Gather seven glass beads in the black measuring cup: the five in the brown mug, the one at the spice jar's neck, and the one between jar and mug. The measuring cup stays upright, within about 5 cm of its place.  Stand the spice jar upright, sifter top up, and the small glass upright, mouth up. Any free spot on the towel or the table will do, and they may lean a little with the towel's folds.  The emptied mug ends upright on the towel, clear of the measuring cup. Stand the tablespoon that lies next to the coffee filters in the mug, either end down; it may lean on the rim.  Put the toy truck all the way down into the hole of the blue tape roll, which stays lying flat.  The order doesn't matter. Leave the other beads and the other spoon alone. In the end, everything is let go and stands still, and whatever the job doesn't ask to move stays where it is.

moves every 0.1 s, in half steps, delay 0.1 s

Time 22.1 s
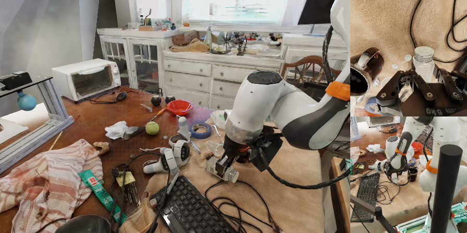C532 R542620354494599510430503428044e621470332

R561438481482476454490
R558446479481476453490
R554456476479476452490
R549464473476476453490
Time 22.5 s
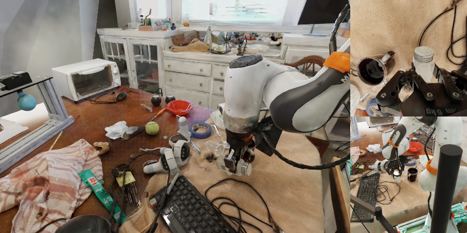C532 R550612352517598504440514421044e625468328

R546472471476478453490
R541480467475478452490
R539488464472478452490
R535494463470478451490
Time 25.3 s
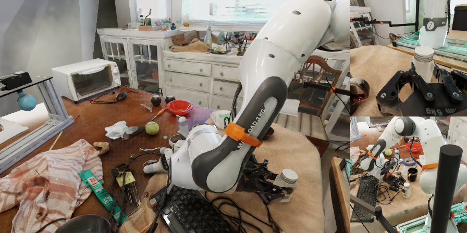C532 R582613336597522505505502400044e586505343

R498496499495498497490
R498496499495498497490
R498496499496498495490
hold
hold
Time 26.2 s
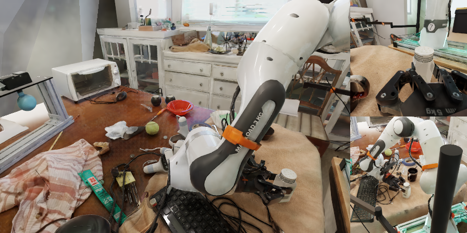C532 R582613336598520506507500400044e585506342

hold
R501498498500502500524
R501498498500502500524
R500496500500502500524
R498494499499502502516
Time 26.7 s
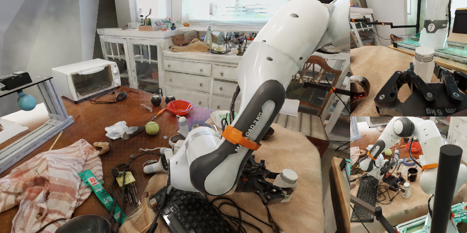C532 R582613336598519506507500400056e585506342

R489480498499500502507
R481466497498496503500
R472452495497490505500
R467442495496482509500
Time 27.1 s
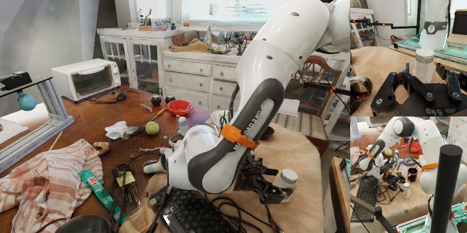C532 R581611336598519507507499400067e585505342

R463438501494470513500
R461436512493460517500
R460446526492452519500
R467458535492448519500
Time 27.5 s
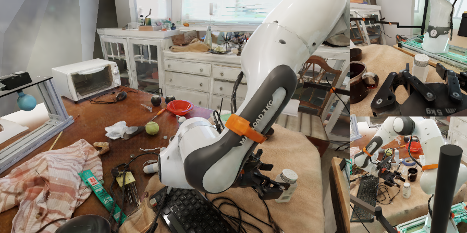C532 R574603336596524517518496402067e587501338

R474470545492446519500
R479484553491444520500
R480494559490444522500
R483498561488444521500
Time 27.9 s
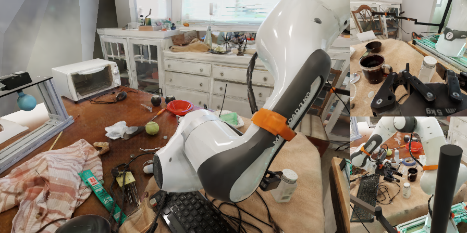C532 R568599341587532538542493409067e590494334

R485498562488444521500
R485500565488444521500
R487500566488444521500
R487500566488444521500
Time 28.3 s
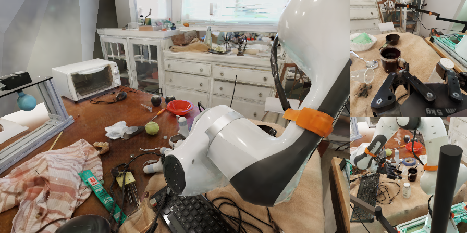C532 R564599349572542556564493423067e596487332

R495498547490458518500
R498498542492462516500
R496498538493462514500
R494500534493464514500
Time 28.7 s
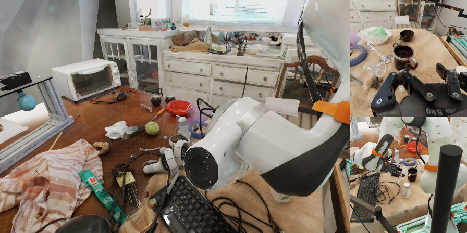C532 R562600356557549566577495437067e603480331

R496500531494466513500
R497498527494470513500
R496498524495472511500
R497498519496476509500
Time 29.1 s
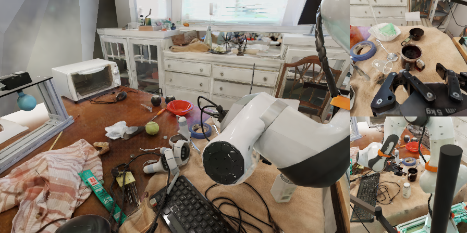C532 R560601361546553571585497447067e608476329

R496498517494476508500
R496500517494476508500
R495500514494480508500
R499498509497484508500
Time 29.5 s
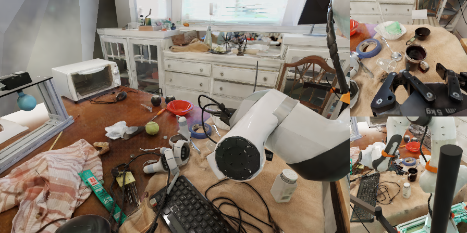C532 R559601363539555574589498454067e612474328

R499498504498488506500
R499498502497490505500
R498498499497490505500
R498500499497490505500
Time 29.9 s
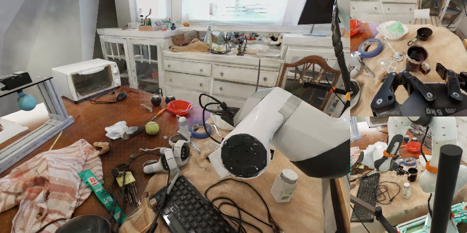C532 R559601364537556574590499456067e613473328

R502498501499492504500
R502496501
hold
hold
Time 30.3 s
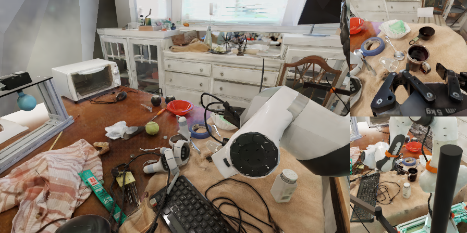C532 R559601364533557575592500460067e615471327

hold
hold
hold
hold
R505518518498500499522
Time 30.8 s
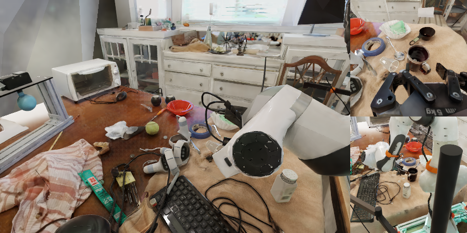C532 R559600364532557575592501460067e616471327

R514532536498498499522
R522548553498498499519
R529556558498498499510
R527556552
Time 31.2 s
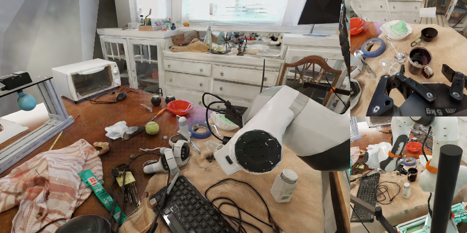C532 R561603370531557576593500462089e616471328

R518546534
R514540526
R507534522
R507532522
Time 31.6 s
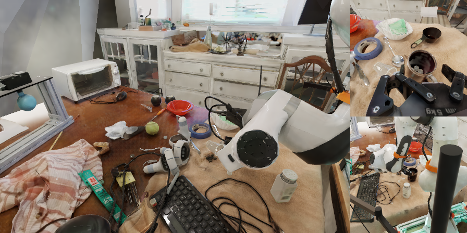C532 R564608376531558576593499463089e615473332

R507530519501502503500
R508528517
R507524512
R505522511
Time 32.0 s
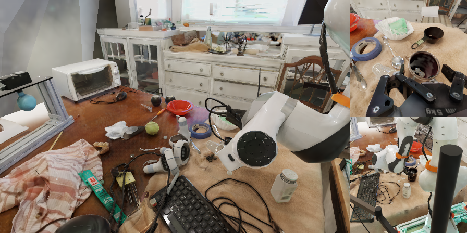C532 R565610379530558576593499464089e615474334

R505522511
R505524513
R507524512
R506522509
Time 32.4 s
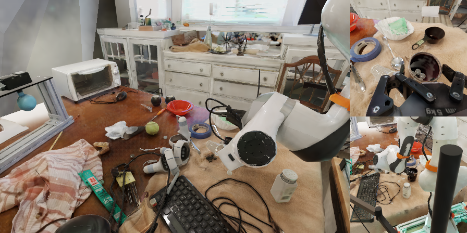C532 R566611381530558576593499464089e614474334

R504518505
R502516501
R500514500
R500514500
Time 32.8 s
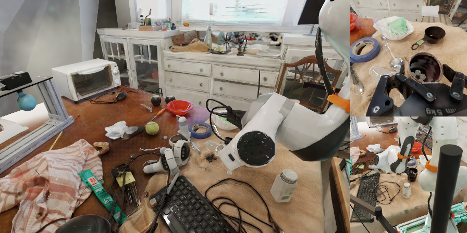C532 R566612381530558576593499464089e614474335

R499510502
R497506501
R493500500
R493498500
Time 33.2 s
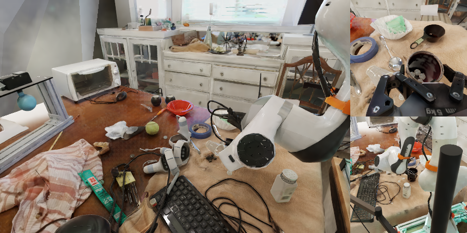C532 R567614381531558575593500462089e613475336

R494496498
hold
hold
hold
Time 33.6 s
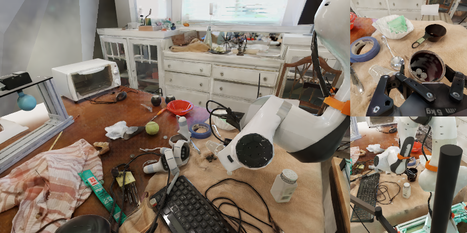C532 R566614381530558576593501463089e613475336

R504498501
R504498501
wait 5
R503498499501500498460
R503498499501500498460
R503498499500500500460
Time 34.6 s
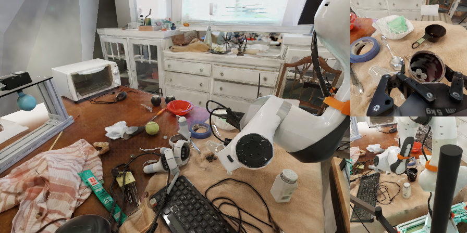C532 R566614381530558576593500463081e613475336

R501500498500500500460
R501500498500500500460
R501500498500500500460
hold
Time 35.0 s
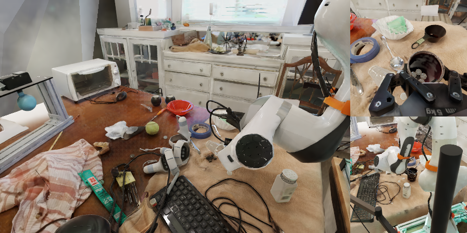C532 R566614382530558576593500462076e613475336

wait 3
R503488499499500502490
R504476501496502502490
R510468507489506509490
R515460513481510518490
R522454525470512526490
R529450536467514531490
R535448541465516534490
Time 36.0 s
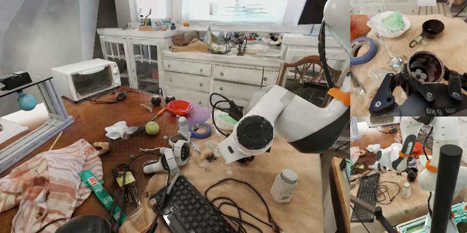C532 R567613382530568567590503457076e619472334

R536452539465516534490
R536458536467516535490
R533462534467516535490
R531468533465516537490
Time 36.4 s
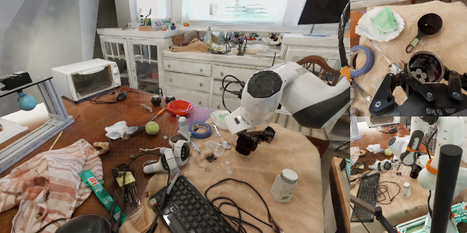C532 R572609387524583550584508446076e630466330

R528470533465516537490
R526474537467516538490
R525474538467516538490
R525478538470516538490
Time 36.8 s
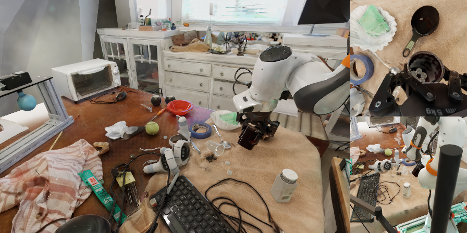C532 R577608391513595529575509435076e637464327

R525478541470516538490
R524480543472514539490
R523482544472514539490
R522484546473514537490
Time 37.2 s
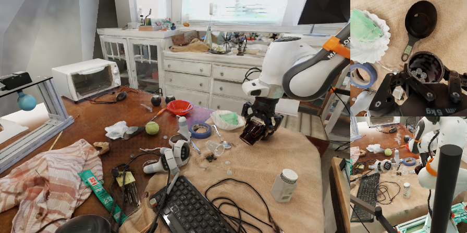C532 R581608395498600508566508425076e640464327

R519486547473516537490
R513488545472514534490
R508492546474512531490
R503496546479508524490
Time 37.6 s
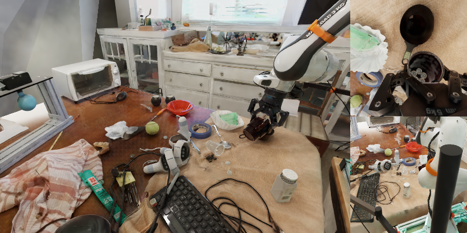C532 R585607398481598494556506418076e641464329

R503498543483508522490
R501498542485506519490
R500498539486506517490
R500496536490504515490
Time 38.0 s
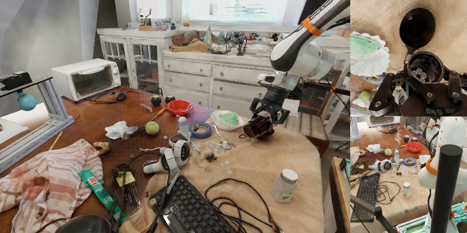C532 R587608401471594485551502414076e641465334

R503496536490504515490
R503496536489506517490
R502494533494504513490
R502494530498502511490
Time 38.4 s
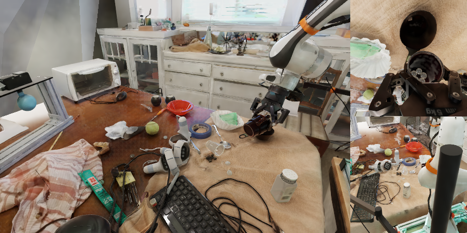C532 R588608403466592479549499413076e640466337

R499494526500500507490
R495492521501500506490
R495490521
R497490522
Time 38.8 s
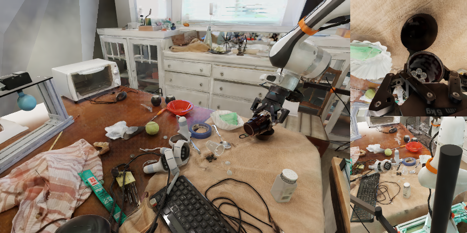C532 R588609404464591479548498412076e640467339

R499492519
R501496513
R501500506
hold
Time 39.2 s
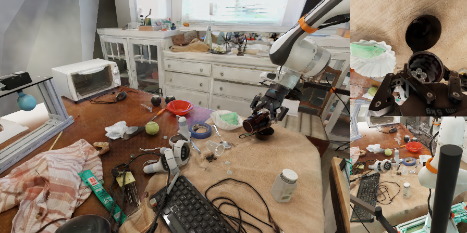C532 R588607406462590479548500412076e640467339

hold
hold
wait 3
R500500500494500508490
R502502501490500518490
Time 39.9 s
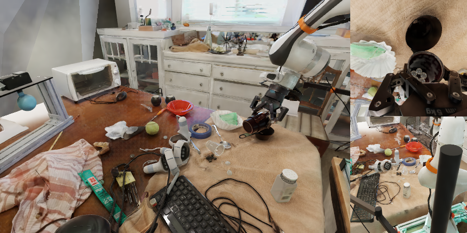C532 R588608406462590479548500412076e640467340

R507506504486500524490
R512512511485500529490
R515514513483500532490
R514514512482500531490
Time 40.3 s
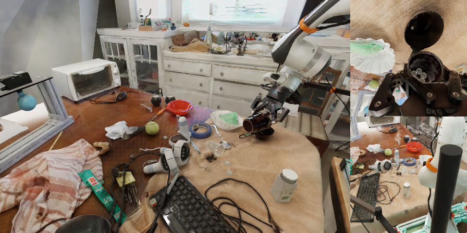C532 R587607406451583473548500412076e641468343

R513512513482500531490
R511512512482500531490
R509510511482500531490
R510510509480500533490
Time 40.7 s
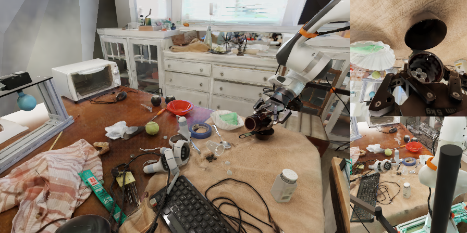C532 R589608407438571466548500412076e642472351

R510508509480500533490
R513508509480500533490
R513510509482498531490
R514510507482498531490
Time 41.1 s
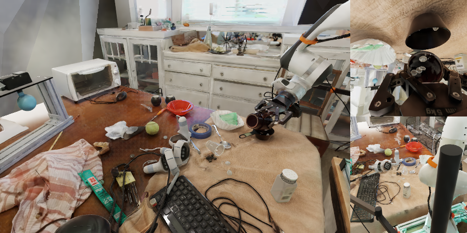C532 R590608408427556461548501412076e644477360

R513510506482498527490
R511510505484500523490e529544553
R508508503488500514490e524530536
R503506499493500507490
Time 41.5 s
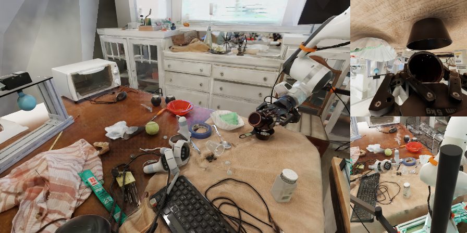C532 R591609409420542457548501412076e646483368

R502502494494498501490
R501500491
R501498488
R504500491
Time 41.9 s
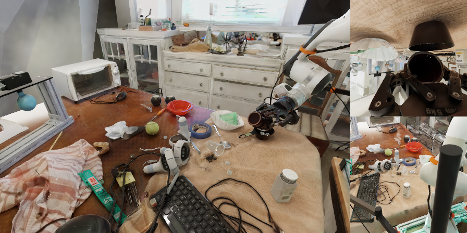C532 R591609410419540457547502412076e648485370

R506502492
R507502493
R507502493
R506502494
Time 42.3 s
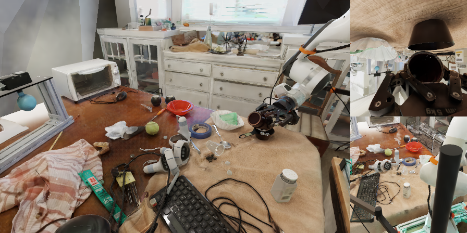C532 R591609409419540456548501412076e648485370

R505502496
hold
hold
hold
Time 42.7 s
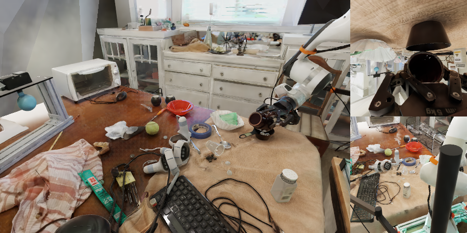C532 R592609409420540456548499412076e648485370

hold
R499490497
R501480496501502496490
R502478489503504485490
R504476483504506476490
R506478473508508462490
R506480466511510452490
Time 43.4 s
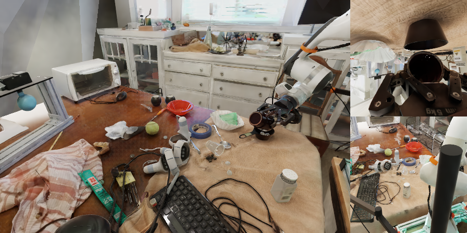C532 R593608408421543456547496412076e648483367

R506480458511510445490
R507480454513512441490
R510482453513512441490
R514484454515514442490
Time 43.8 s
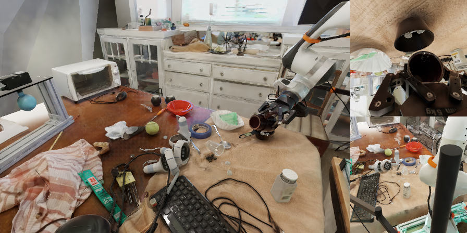C532 R593608404434563460541486410076e645474356

R516486455514514444490
R517486456514514444490
R517488461514514447490
R516488462514514447490
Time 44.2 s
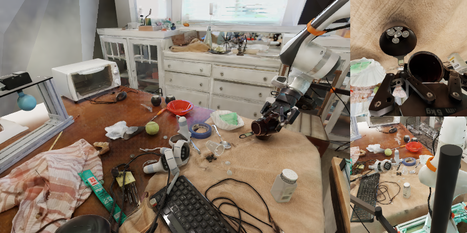C532 R595608398453581465532478408076e644468342

R515488464516514448490
R513488466516514448490
R511488469516514448490
R510488471517514449490
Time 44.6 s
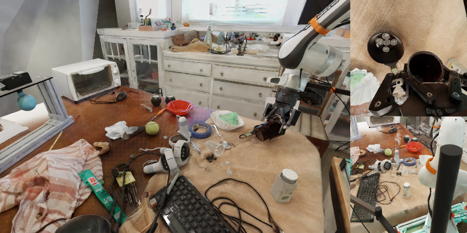C532 R597608392476592469520473406076e643465333

R509488472517514449490
R509490472517514449490
R506490473516514451490
R506490470515514452490
